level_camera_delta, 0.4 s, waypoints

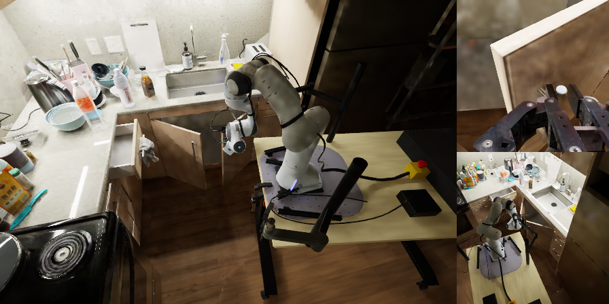R 19 1063 1176, -12 54 83, 99 -2 16, 21. Camera 881, 0 72 70, 100 0 0

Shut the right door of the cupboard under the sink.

R503491496502499503505
